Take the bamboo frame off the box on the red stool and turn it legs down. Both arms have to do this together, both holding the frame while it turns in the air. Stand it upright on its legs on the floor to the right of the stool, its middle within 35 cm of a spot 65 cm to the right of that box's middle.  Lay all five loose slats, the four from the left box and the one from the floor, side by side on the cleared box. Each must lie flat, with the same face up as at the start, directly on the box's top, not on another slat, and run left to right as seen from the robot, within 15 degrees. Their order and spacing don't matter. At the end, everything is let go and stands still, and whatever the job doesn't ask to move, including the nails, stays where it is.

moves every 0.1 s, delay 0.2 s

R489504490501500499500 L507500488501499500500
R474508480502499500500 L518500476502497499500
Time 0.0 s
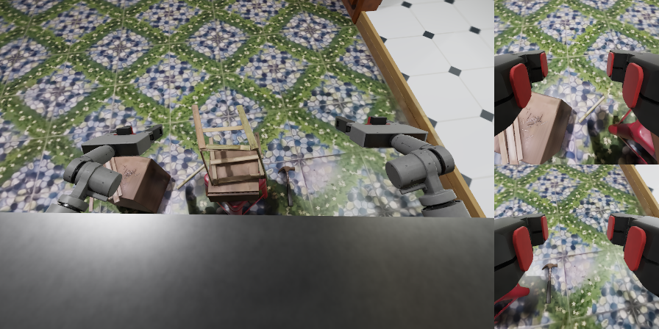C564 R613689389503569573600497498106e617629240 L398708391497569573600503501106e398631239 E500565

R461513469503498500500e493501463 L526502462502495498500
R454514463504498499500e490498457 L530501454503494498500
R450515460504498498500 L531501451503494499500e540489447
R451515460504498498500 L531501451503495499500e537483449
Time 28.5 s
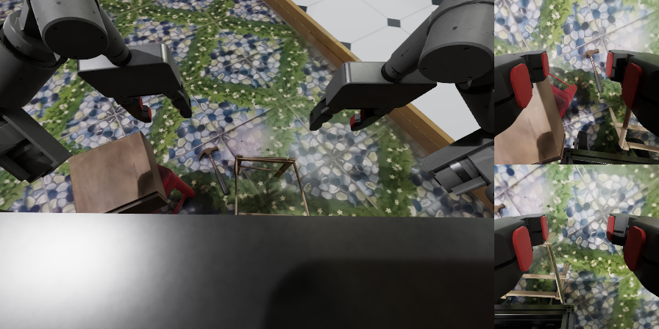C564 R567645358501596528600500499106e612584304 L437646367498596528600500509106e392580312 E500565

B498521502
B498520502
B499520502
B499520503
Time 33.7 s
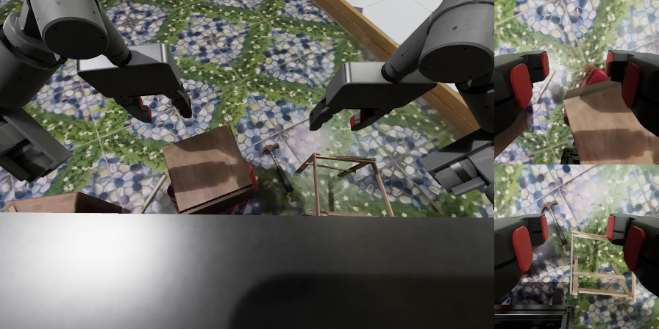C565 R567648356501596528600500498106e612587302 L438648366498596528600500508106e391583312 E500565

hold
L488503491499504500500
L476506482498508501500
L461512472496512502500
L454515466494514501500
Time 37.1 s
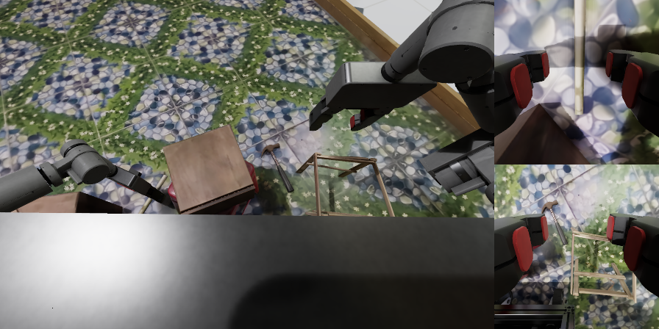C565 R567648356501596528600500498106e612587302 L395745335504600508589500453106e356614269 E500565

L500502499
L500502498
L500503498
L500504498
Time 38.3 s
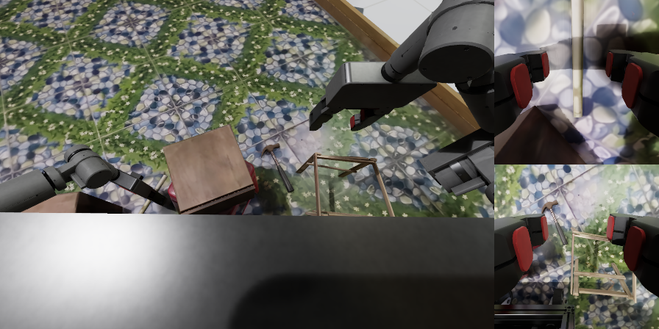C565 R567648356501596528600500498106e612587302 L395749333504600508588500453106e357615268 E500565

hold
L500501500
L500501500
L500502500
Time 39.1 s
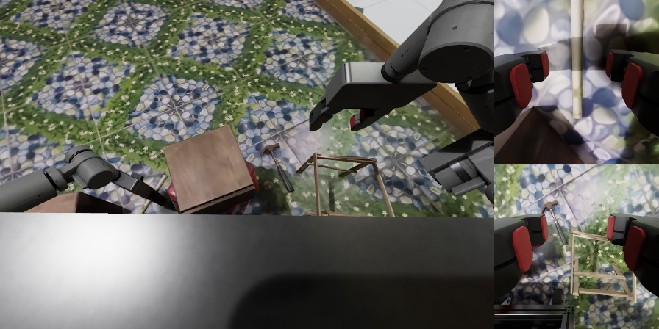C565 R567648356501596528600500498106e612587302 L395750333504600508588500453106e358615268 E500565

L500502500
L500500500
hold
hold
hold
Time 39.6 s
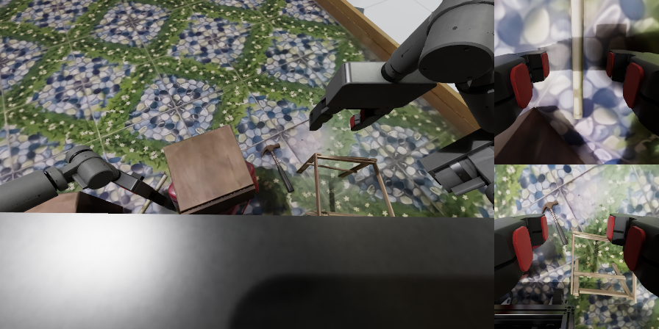C565 R567648356501596528600500498106e612587302 L395750333504600508588500453106e358615268 E500565

L500500500500501500476
L500500499500501500476
L500501500500501500490
L501502500500500500478
L500502500500500500490
L500503500
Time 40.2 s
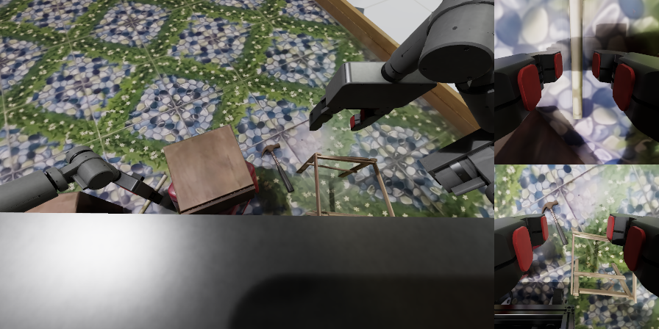C565 R567648356501596528600500498106e612587302 L395750333504600508588500452054e358615268 E500565

L500502500500501500492
L500502500
hold
L500502501
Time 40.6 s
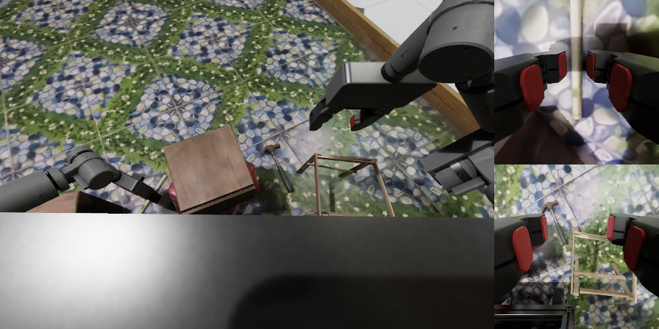C565 R567648356501596528600500498106e612587302 L395751333504600508588500452044e358615268 E500565

L500502497500501501460
L501499499500500500461
L500500500500500500500 B500500500
L500500500500500500507 B500500500
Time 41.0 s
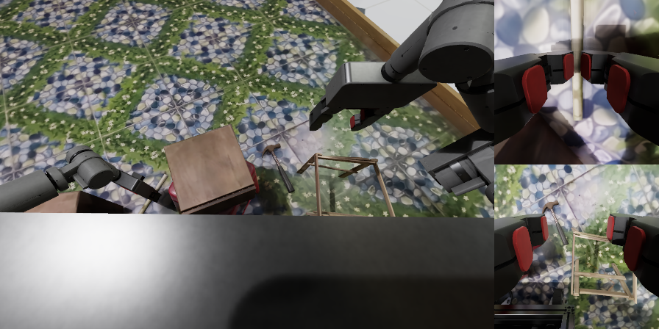C565 R567648356501596528600500498106e612587302 L395750334505600509588500453003e358615268 E500565

L500502498500500500507
L500501498500500500507
hold
L500490500500501500505
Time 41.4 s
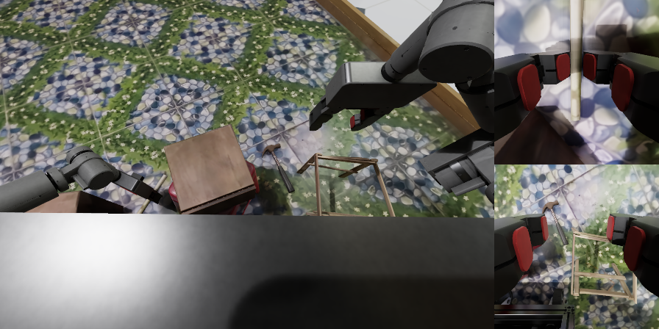C565 R567648356501596528600500498106e612587302 L395751333504600509588500453008e358615268 E500565

L500479500500501500507
L499478499500500500540
L499481499500500500540
L500485500499501501540
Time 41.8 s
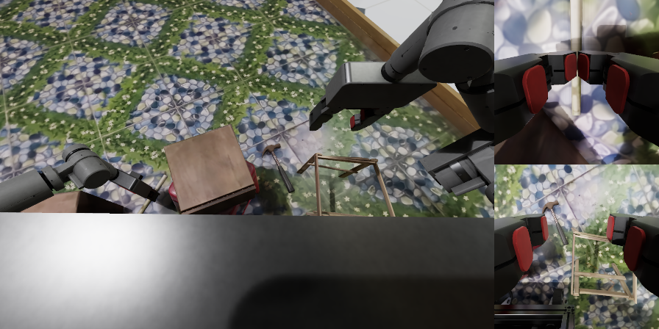C565 R567648356501596528600500498106e612587302 L395744333504600509588500453039e356614268 E500565

L501487500499502501540
L500499501500502501540
L500511500500501500522
L500513499500500500507
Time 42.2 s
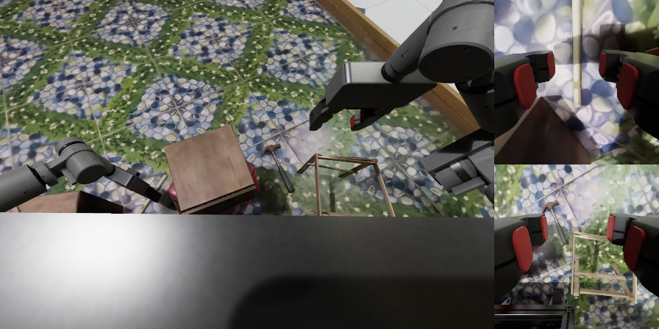C565 R567648356501596528600500498106e612587302 L396740334504600508588501452100e354613269 E500565

L500510500
L500505500
hold
hold
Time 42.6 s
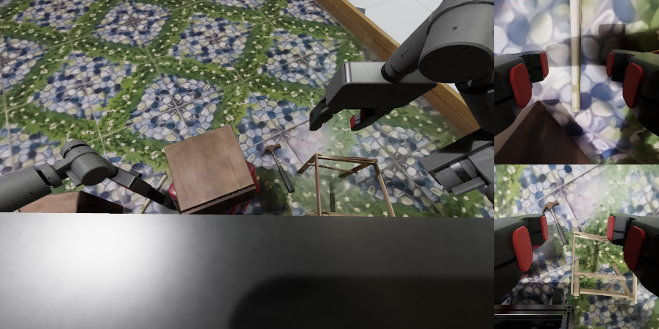C565 R567648356501596528600500498106e612587302 L395744333504600508588500452106e356614269 E500565

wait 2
L500502500
L500504500
L500504500500501500500
L500504500
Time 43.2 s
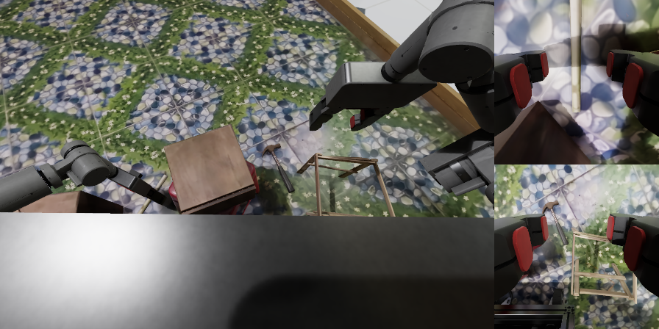C565 R567648356501596528600500498106e612587302 L395745333504600508588500452106e356614269 E500565

L500503500
L500503500
L499504500
L499504500
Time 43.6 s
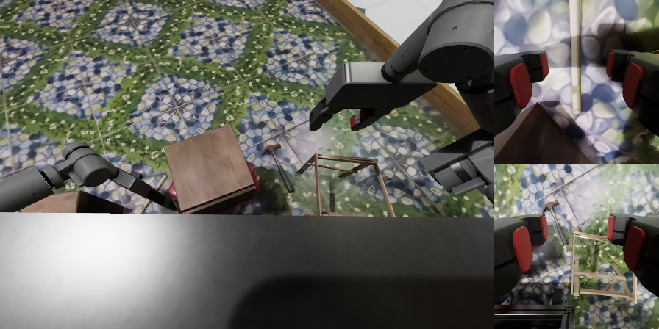C565 R567648356501596528600500498106e612587302 L395746333504600508587500451106e356614269 E500565

L500504500500501500500
L500503500
L500503500
L500504500
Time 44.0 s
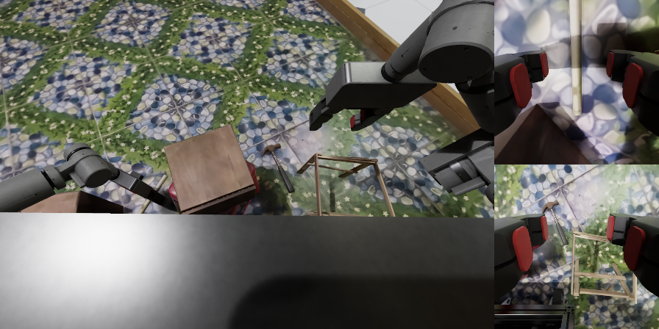C565 R567648356501596528600500498106e612587302 L395748333504600508587500450106e357614269 E500565

L500503500
hold
L500501500
L500502500
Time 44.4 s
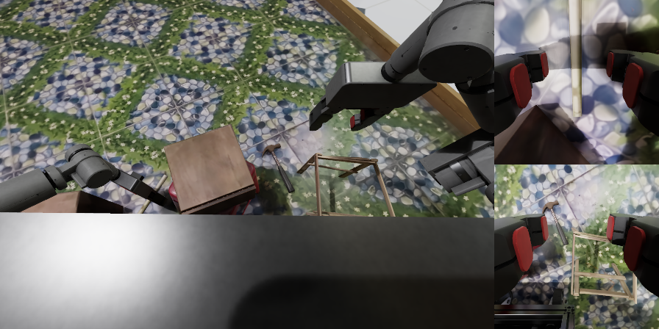C565 R567648356501596528600500498106e612587302 L395749333504600508587500451106e357615269 E500565

hold
L500501500
L500502500
hold
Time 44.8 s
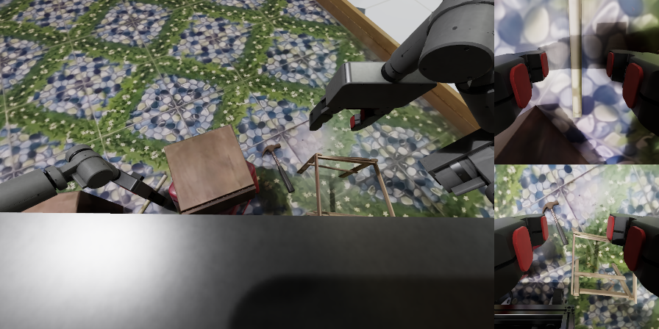C565 R567648356501596528600500498106e612587302 L395749333504600508587500450106e357615269 E500565

L500502500
hold
hold
L500501500
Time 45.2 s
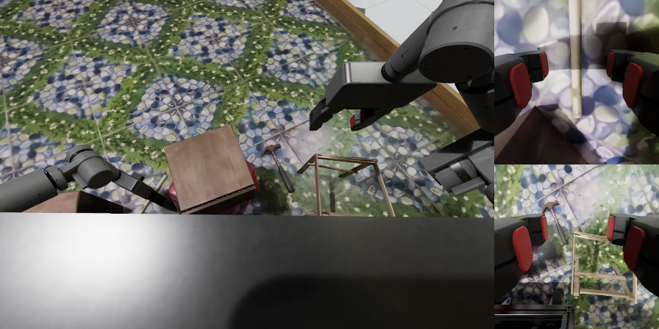C565 R567648356501596528600500498106e612587302 L395750333504600508587500450106e358615269 E500565

L500502500
L500502500
L500500500
hold
hold
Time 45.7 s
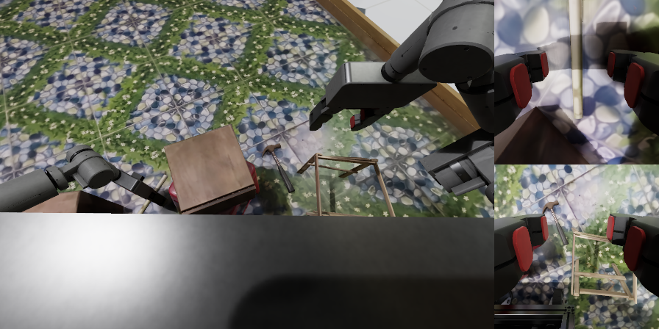C565 R567648356501596528600500498106e612587302 L395750333504600508587501450106e358615269 E500565

hold
L500500500500500500474
L500499501500500500474
L500501501500500500494
L500502500500500500478
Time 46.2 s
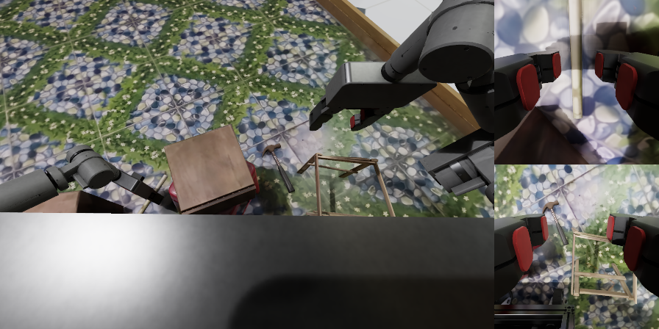C565 R567648356501596528600500498106e612587302 L395750333504600508587500450083e358615269 E500565

L500502500500500500492
L500502500500500500490
L500502500500500500491
L500502500
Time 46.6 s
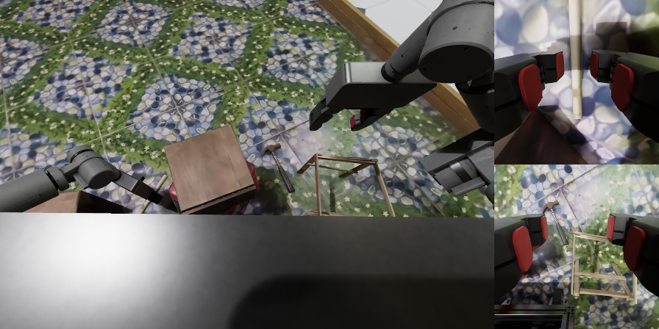C565 R567648356501596528600500498106e612587302 L395751333504600508587500450042e358615269 E500565

L500502501500500500506
L499502500
L499501501500500500467
L500501500500500500460
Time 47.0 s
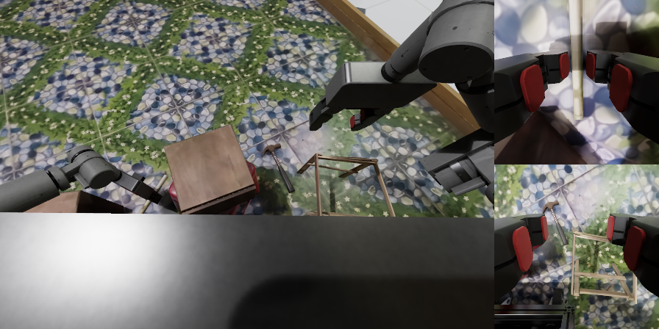C565 R567648356501596528600500498106e612587302 L395751333504600508587500450044e358615269 E500565

L499501499500501500494
L500501500
L500500500
hold
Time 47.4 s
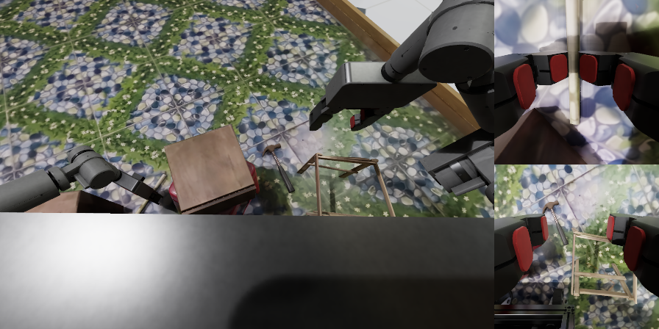C565 R567648356501596528600500498106e612587302 L395751333504600508586500450003e358615269 E500565

L500497500
L500495500
L500491500
L499487500
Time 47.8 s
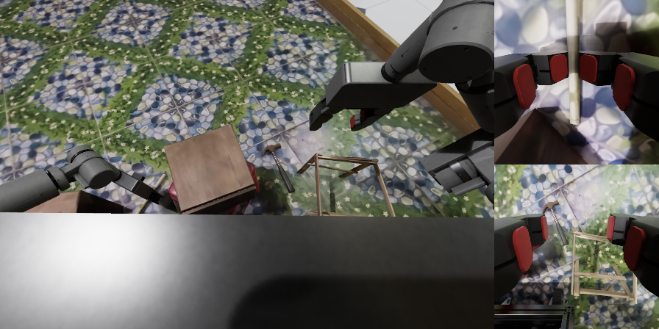C565 R567648356501596528600500498106e612587302 L395750334504600508586500450003e358615269 E500565

L499483500
L499480499
L499488499
L499497500
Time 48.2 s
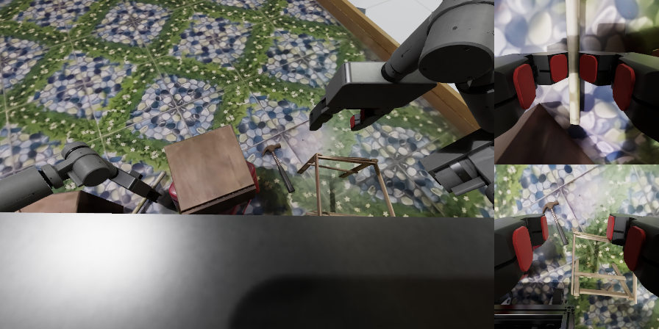C565 R567648356501596528600500498106e612587302 L395744333504600508586501449003e356614269 E500565

hold
hold
hold
hold
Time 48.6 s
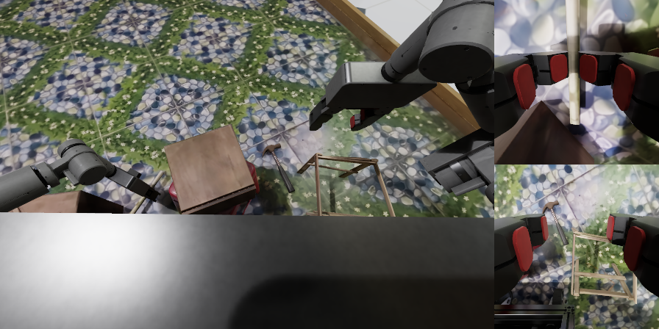C565 R567648356501596528600500498106e612586302 L395743334504600508586501449003e355612269 E500565

R500493500e500493500 L500493500e500494499
R500486500e500486500 L500486500e500487499
R500483500e500482498 L500484500e502481499
R500482500e500480498 L501481500e502479499
R500482500e500481499 L500481500e501480499
R500482500e500482500 L500482500e500482500
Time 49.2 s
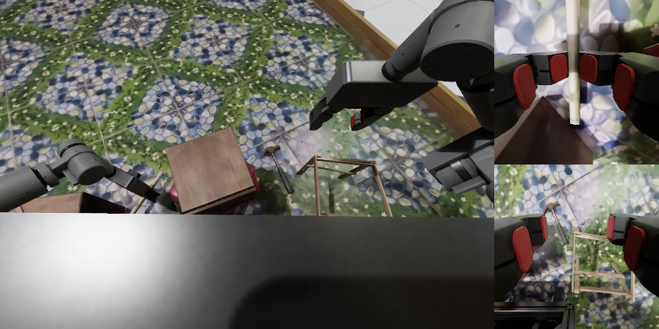C565 R570646353501596528600500498106e615585300 L398741330504600508587500450003e357611266 E500565

R500482500e500482500 L500482500e500482500
R500482500e499482499 L500483500e502481499
R500481500e499480498 L501481501e502479499
R500482500e500481499 L501482500e501481500
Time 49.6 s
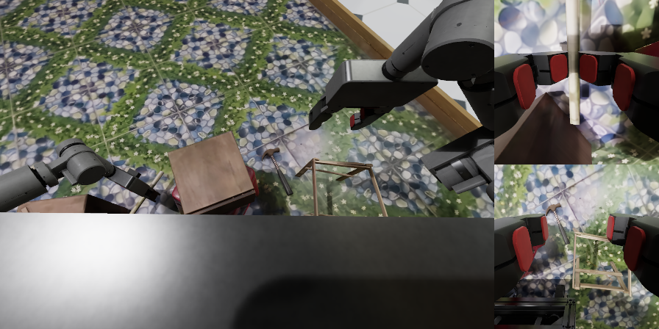C565 R567642359500596528600500500106e613581306 L395736332504600508588500452003e356607267 E500565

R500482500e500482500 L500482500e500482500
R500482500e500482498 L499483500e502480499
R500481500e500480498 L501481500e502479499
R500482500e500481499 L501481500e501480500
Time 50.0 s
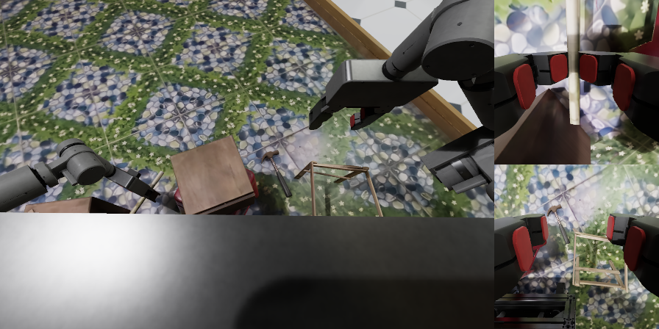C564 R565641357501596528600500498106e611580304 L393735333504600508587500450003e353606268 E500565

R500482500e500482500 L500482501e500481500
R500482500e500482500 L500482501e500482500
R500483501e500482498 L500483499e502481499
R500482500e500481498 L500481500e502479499
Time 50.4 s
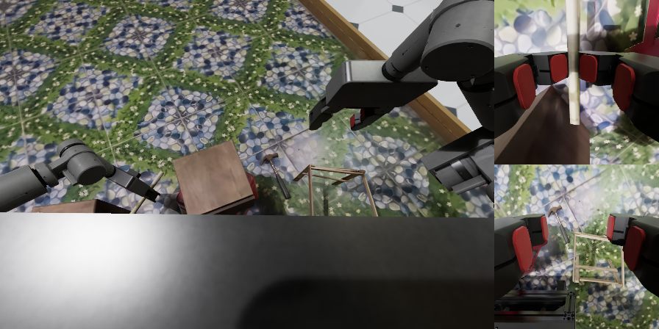C565 R569650352500596528600500498106e615589299 L397745329504600508587500450003e357615265 E500565

R500482500e500482499 L500482500e501481500
R500482500e500482500 L500482500e501482500
R500482500e500482498 L500483500e503480499
R500481500e500480498 L500481501e503478500
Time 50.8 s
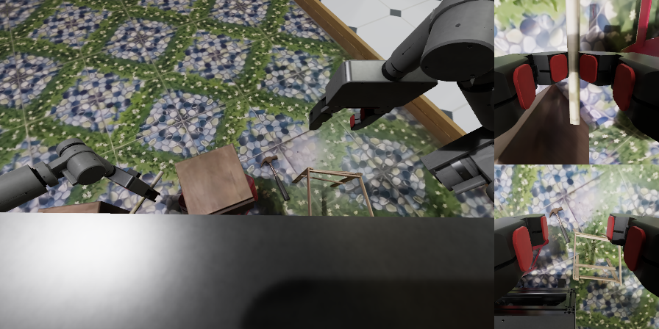C564 R566643353501596528600500498106e612582300 L394737331504600508586500450003e354608266 E500565

R500482500e500481499 L500481501e501480500
R500482500e500482500 L500482500e500482500
R500482500e500482498 L500483500e502481499
R500481500e500480498 L501481500e503479499
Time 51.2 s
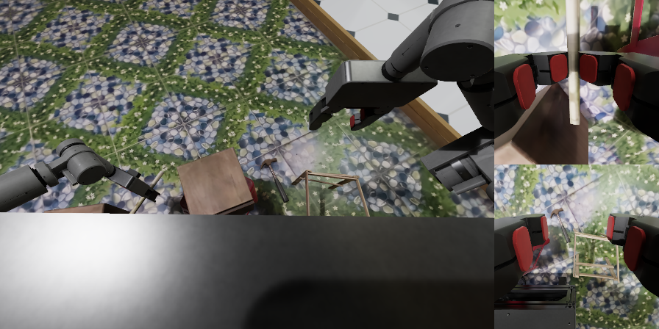C565 R563649358500596528600500499106e610588305 L392743333504600508587500451003e352614268 E500565

R500482500e500482499 L501482501e501481500
R500482500e500482500 L500482501e500482500
R500482501e500482498 L500483500e502480499
R501481500e500481498 L500481500e502479499
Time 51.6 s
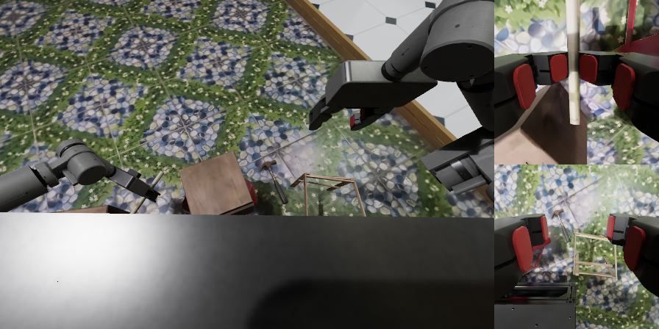C564 R569643357500596528600500500106e616582304 L398738330504600508588500452003e359608265 E500565

R501482500e500482499 L500481500e501480499
R500482500e500482500 L500482500e500482500
R500482500e500482500 L500482500e500482500
R500483500e500482499 L500483500e502481500
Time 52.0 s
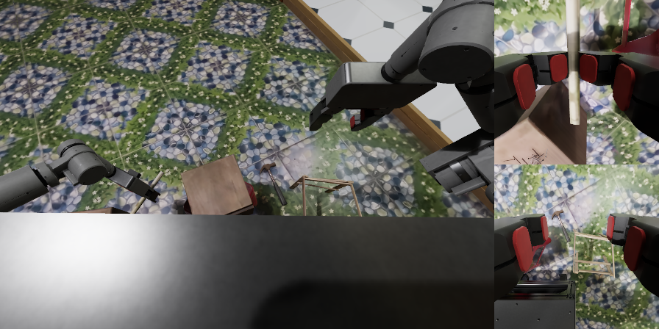C564 R565646357501596528600500498106e611586303 L393741333504600508587500450003e353611269 E500565

R500488500e500486498 L501487501e502485500
R500495500e499494499 L501495501e501494500
Re499499500 Le501499500
Re500499500 Le501499499
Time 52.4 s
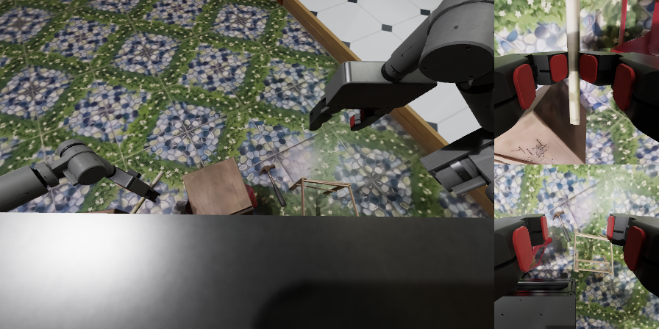C564 R567645352500596528600500499106e613584299 L395739327504600508587500451003e355609263 E500565

Re500499500 Le501499500
Re500499500 Le500498500
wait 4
L504485499
L508470498500502500498
L511455497500503500498
L513445496500503500498
L519444496500505500498
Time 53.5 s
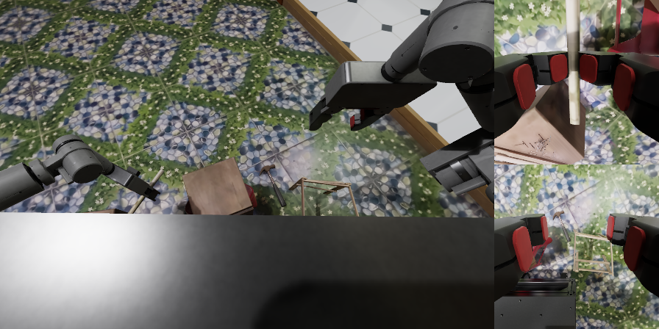C564 R567645352501596528600500499106e613584299 L398728326504600508586500449003e354607264 E500565

L524447495500507501498
L537458494500510501498
L548468494500513500498
L555482494500515499498
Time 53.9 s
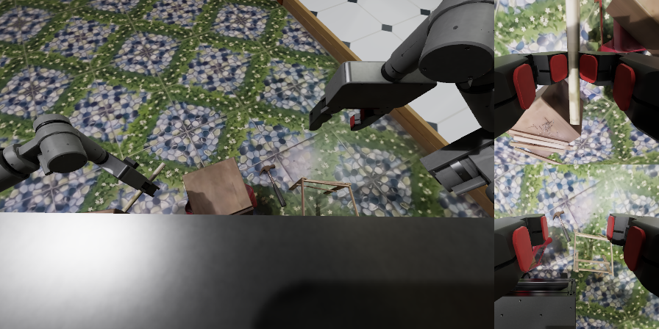C564 R567645352501596528600500499106e613584299 L409707325504600508580501441003e356605270 E500565

L558493494500515500498e546519514
L560499491500516500498e553523508
L560500489500517500498
L559501485500518500498
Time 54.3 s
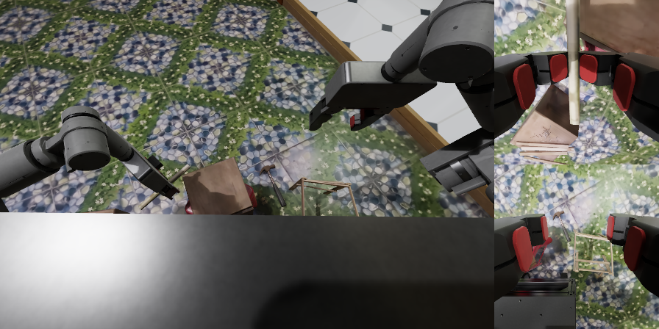C564 R567645352501596528600500499106e613584299 L434703321507600506565500424003e371609277 E500565

L558501483500519499498e549513500
L557501480500520499498e551515493
L556502476500520500498
L552508477500519500498
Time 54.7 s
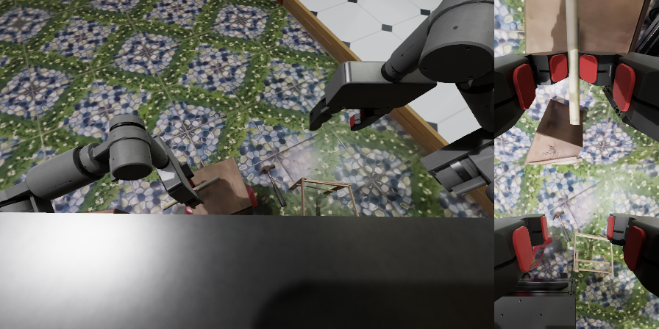C564 R567645352501596528600500499106e613584299 L457704314508600504542500409003e391614279 E500565

L548513480500517500498e541506489
L533521487500510500498e533511480
L520526491500505500498
L507519496
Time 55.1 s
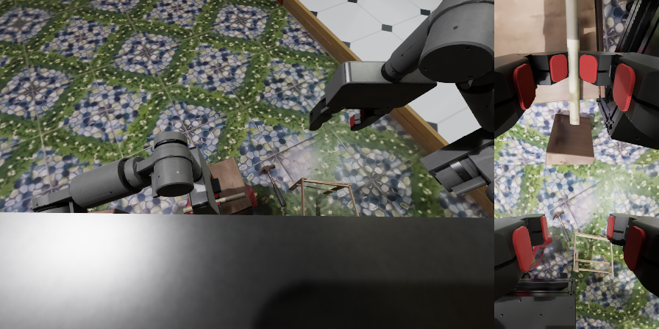C564 R567645352501596528600500499106e613584299 L478709305509600501520499402003e406617276 E500565

L502509500e508508483
L500503500e508507485
hold
hold
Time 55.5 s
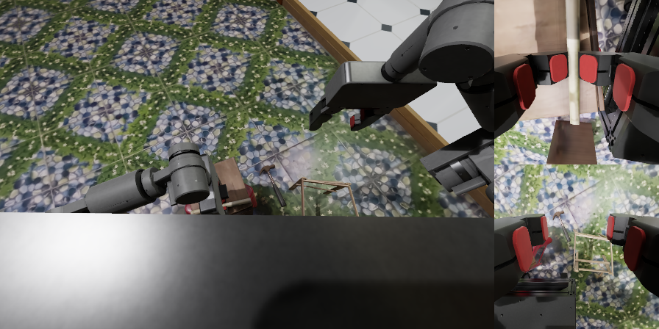C564 R567645352501596528600500499106e613584299 L479715305509600502518500402003e410619271 E500565

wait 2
L500497500500500500518
L500495500500500500518
L500493500500499500537e508503491
L500492500500499500515e510504489
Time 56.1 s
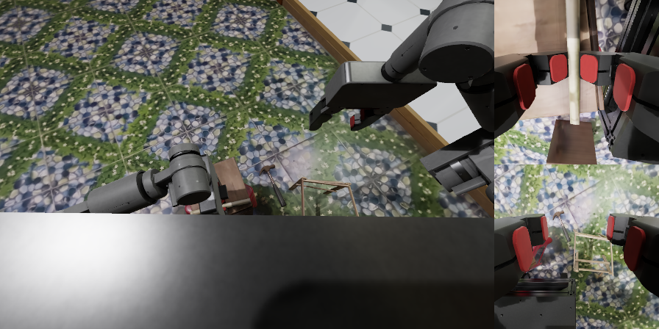C564 R567645352501596528600500499106e613584299 L478714305508600502518500402027e411620269 E500565

L501490499500500500525
L500488500500500500520
L500485500500500500531
L500484500500500500526
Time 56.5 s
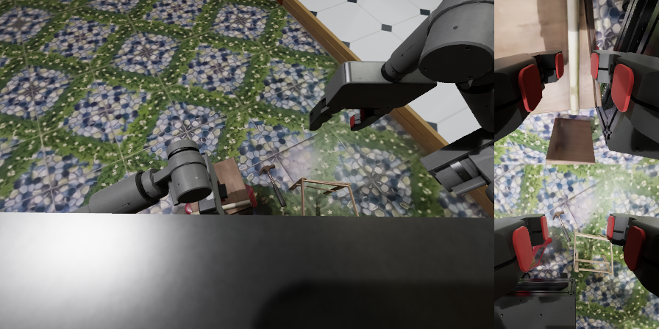C564 R567645352501596528600500499106e613584299 L478711304508600501519500402063e413621267 E500565

L478491501500492500528e492507488
L456498500500484500519e478514477
L440503499499479500507
L434504499499477500500
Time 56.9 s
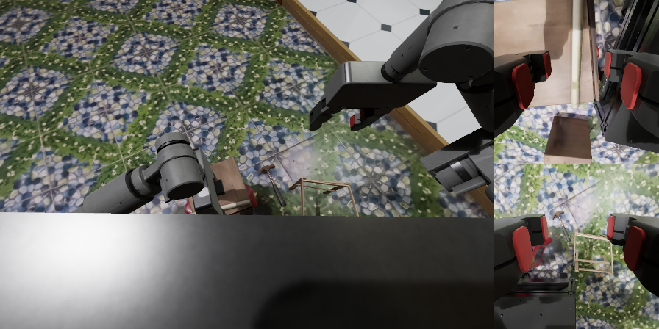C564 R567645352501596528600500499106e613584299 L470706305508600502529500404106e410622264 E500565

L432503498499476501500
L433503496499476501500
L433504493500476501500
L434504489500477501500e478496456
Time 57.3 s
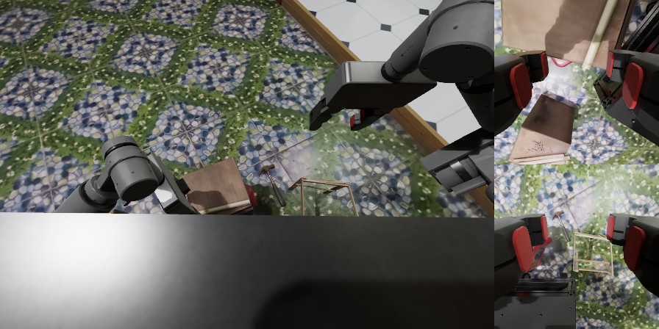C564 R567645352501596528600500499106e613583299 L443707305507600504560499420106e398626251 E500565

L435504483499477501500e528487437
L436503479499477500500
L439504470499477500500e593459455
R500502500 L440504468499477500500
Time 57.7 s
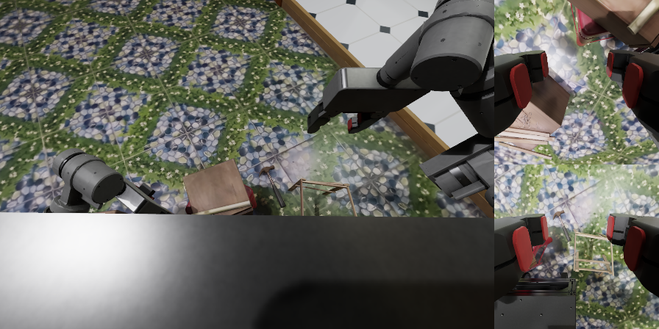C564 R567651355500596528600500499106e614588300 L415716304505600506583499444106e403629236 E500565

R500505500 L445504464499478500500e503468473
R500507500 L445503465500479500500
R500508499 L448504461500481500500
R500510500 L452505459500481500500
